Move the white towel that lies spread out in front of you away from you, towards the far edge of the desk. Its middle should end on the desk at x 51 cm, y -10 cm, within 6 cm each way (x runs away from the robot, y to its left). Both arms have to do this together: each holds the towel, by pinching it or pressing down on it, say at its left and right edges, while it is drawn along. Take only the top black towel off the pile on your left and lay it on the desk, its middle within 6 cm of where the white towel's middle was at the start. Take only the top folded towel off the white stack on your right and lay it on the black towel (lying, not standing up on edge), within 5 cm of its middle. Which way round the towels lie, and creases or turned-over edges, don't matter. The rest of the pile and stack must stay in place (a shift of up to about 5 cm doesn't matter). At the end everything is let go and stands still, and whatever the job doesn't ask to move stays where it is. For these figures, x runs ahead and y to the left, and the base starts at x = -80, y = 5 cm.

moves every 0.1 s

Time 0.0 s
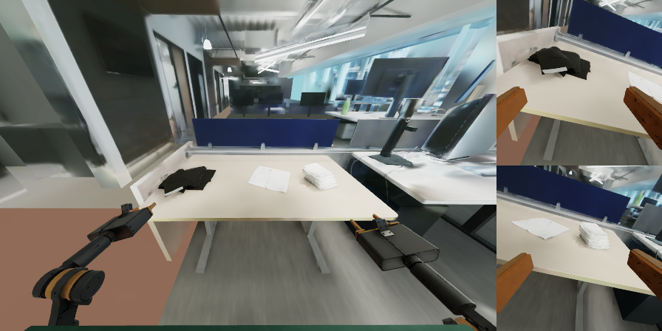C528 R609605342497513599596472507072e636642216 L396607356499519598595470507072e406653237 E500528

R494502501497500500500 L504502500498501501500 B500500499
R487508500492500501500 L508503501496502502500
R476509501487500502500e510507559 L518504502492505504500
R466511502483500502500e503508588 L525506502489507505500
R457511504479499502500 L531507503487509507500
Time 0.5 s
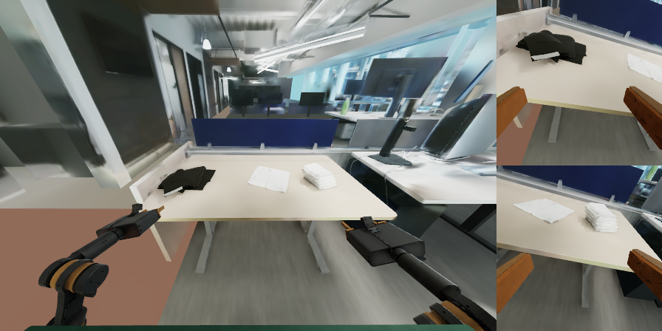C528 R602609342499532595596475509072e637645238 L403611356504532595597476504072e405653244 E500528

R451513504475499503500 L536508503484511508500
R448509505475499504500e440482609 L536507503484511508500
R448511504475499504500e445472588 L537506504484511508500
R451511504475500502500 L537507504484511508500
R450514502473500503500 L537507504485511509500
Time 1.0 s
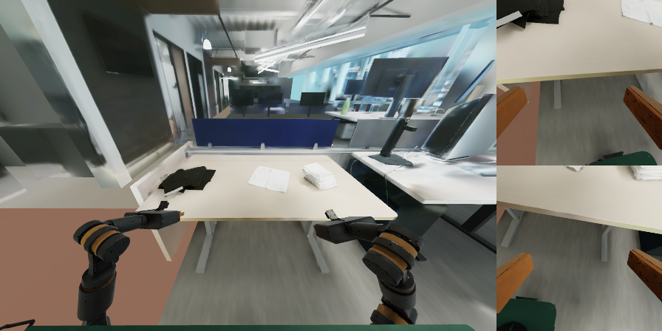C528 R577615339499576564598489515072e603633283 L427616356517564575598491485072e406641274 E500528

R449513502474500504500e445475530 L537507504484510509500
R450514500475501503500e452476521 L537507503484510508500
R451513496480506502500 L537507503484511508500
R449513491484510503500 L537508503483511508500
R447513485490514502500 L537507503484510508500
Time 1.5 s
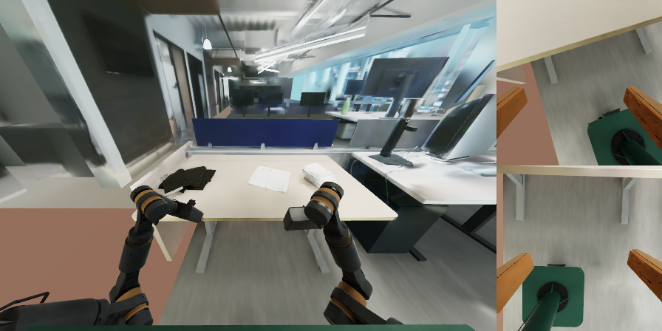C528 R551621338499594534600500502072e577623290 L447623356517587546594499467072e418629292 E500528

R448512482495518501500 L536507503484510508500
R454510481497517500500 L532506502485510507500
R461509482498515499500 L527505502488508506500
R471507487499510500500 L518502502492505504500
R479506490499506500500 L512501501494503503500
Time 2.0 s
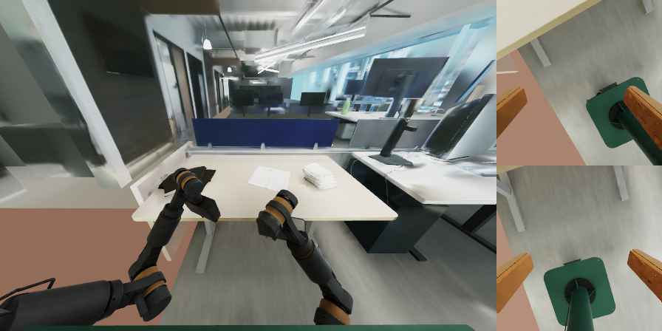C528 R533625332507595530597501474072e560620282 L461627357512596524589500454072e428619300 E500528

R489504494 L506499501497502502500
R496502496 L501497501
R498501497 L499498500
R498501497
R498502497 L500498500
R498502497
R499501499
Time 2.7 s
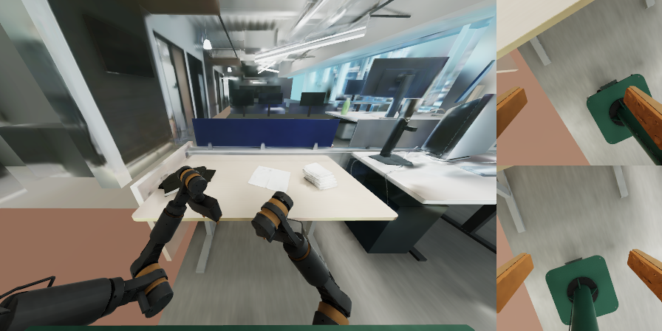C528 R530626331508595529596501471072e558620281 L463627357511597521588500453072e429618301 E500528

hold
B505498500
B510497500
B514495500
B517494500
B518493500
B518493500
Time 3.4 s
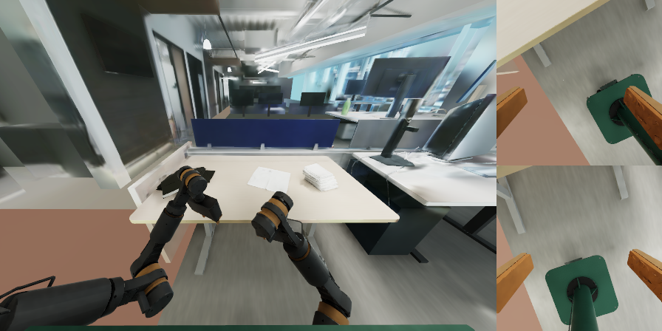C528 R527628334508595529596501472072e556622285 L459629360511597521588500453072e426619304 E500528

B518493500
B518492500
B518492500
B518492500
B518493500
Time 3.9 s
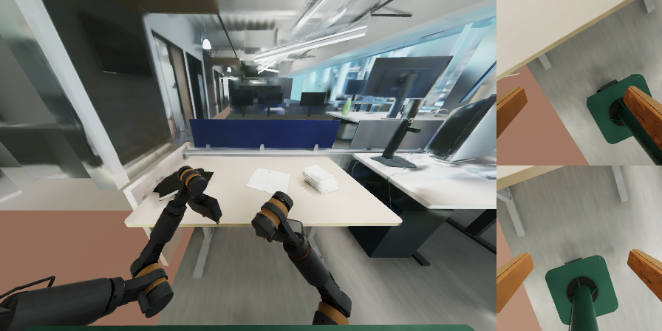C528 R526628336508595529596501472072e554622286 L458629362511597521588500453072e425619305 E500528

B518493500
B518493500
B518493500
B519493500
B519493500
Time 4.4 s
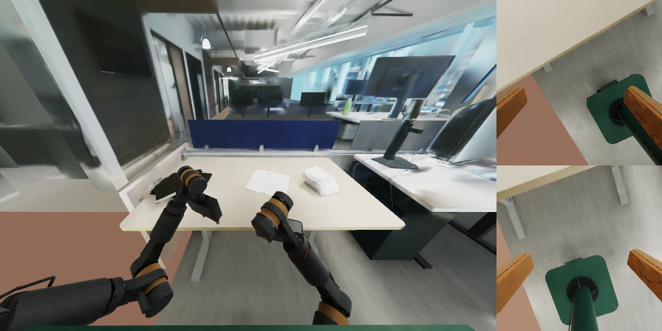C528 R525630334508595529596501471072e552625283 L457632361511597521588500452072e423622304 E500528

B519493500
B518492500
B518492500
B518492500
B518493500
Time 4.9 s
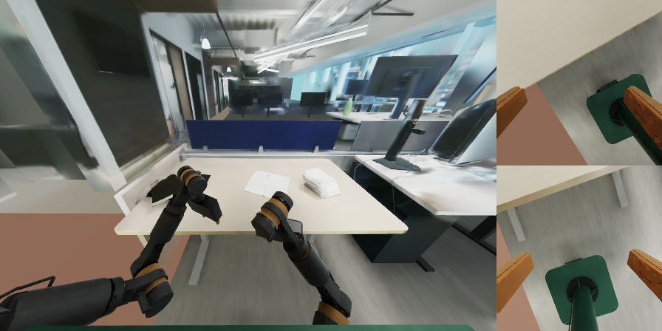C528 R520629333508595529596501473072e548623284 L452630359511597521589500454072e419620302 E500528

B518493500
B518493500
B518493500
B518493500
B518493500
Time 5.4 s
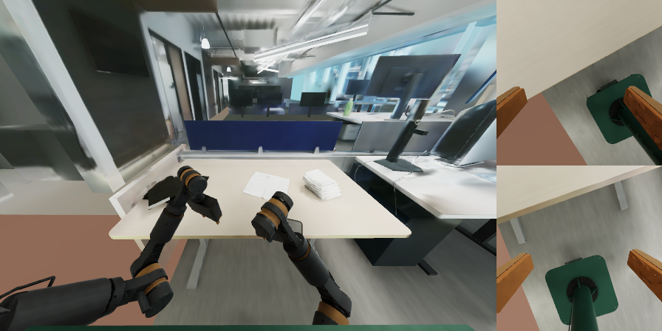C528 R521626337508595529596501472072e549621287 L453628363511597521588500453072e420618306 E500528

B518493500
B518492500
B518492500
B518492500
B519493500
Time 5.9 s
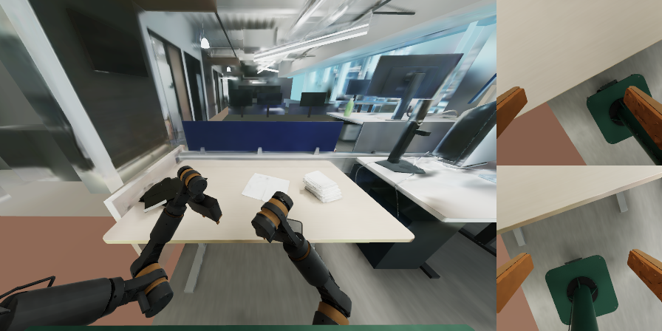C528 R528627336508595529596501471072e556621285 L461628362511597521588500452072e427618306 E500528

B519493500
B519493500
B518493500
B518493500
B518493500
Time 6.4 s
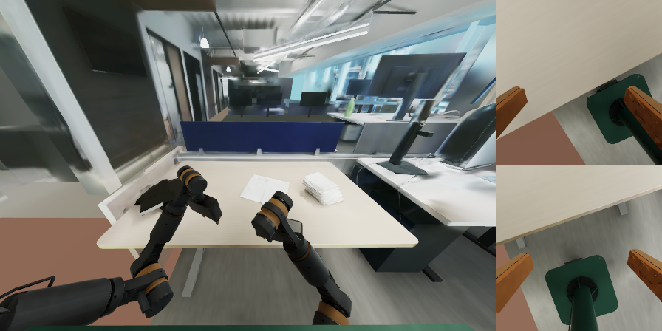C528 R527628334508595529596501472072e555623284 L459630360511597521588500453072e425620304 E500528

B518493500
B518492500
B518492500
B518492500
B518493500
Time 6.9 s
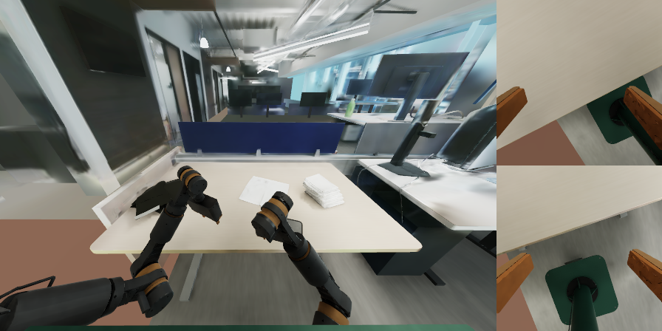C527 R532625335508595529596501472072e560619285 L464626361511597521588500453072e430617305 E500528

B518493500
B518493500
B518493500
B518493500
B518493500
